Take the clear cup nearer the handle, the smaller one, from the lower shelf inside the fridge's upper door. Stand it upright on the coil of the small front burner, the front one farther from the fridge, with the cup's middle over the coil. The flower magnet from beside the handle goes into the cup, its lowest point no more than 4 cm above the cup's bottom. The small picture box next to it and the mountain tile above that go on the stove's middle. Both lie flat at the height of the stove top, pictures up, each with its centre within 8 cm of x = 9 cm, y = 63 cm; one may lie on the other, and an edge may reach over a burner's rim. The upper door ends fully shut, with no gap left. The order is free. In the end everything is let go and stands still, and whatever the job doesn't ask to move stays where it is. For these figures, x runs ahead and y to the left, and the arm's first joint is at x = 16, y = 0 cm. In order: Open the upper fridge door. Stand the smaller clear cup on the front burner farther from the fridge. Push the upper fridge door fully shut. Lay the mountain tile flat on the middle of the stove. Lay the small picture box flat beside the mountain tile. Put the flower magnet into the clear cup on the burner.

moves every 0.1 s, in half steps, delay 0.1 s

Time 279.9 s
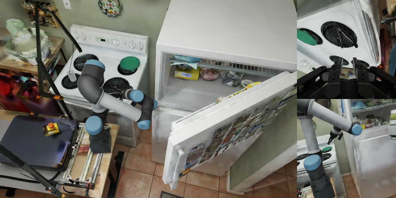C554 R456805486458566562436526428022

R669442350535570561500
R671444320543574560500
R634456351534558546500
R641456312542566549500
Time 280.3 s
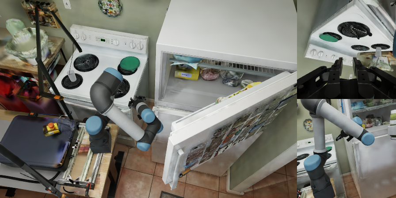C554 R477798469465545582412513455022

R638458274548572548500
R609468311542558538500
R606470271549566539500
R593476237554570537500
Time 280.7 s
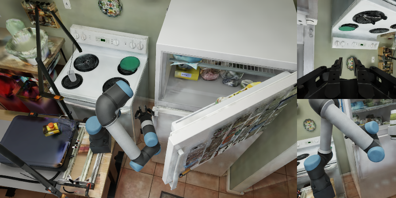C554 R493793446482524595402501482022

R570482283544556528500
R557488250548562528500
R539496229552566527500
R524498280542552520500
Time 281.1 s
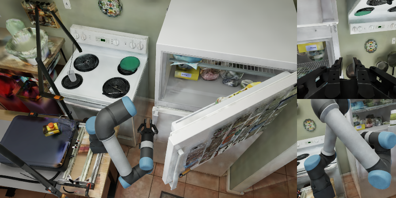C554 R502790419506504600401489506022

R508504259546556519500
R490512252547556516500
R475518243549558515500
R475516296538546511500
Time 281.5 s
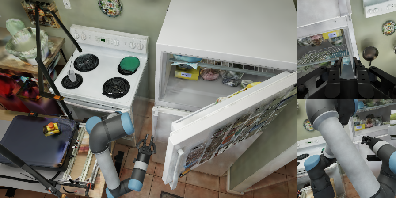C554 R504790390530487595406477526022

R465520309537542509500
R460520331532538507500
R460520351528532505500
R465518382523526503500
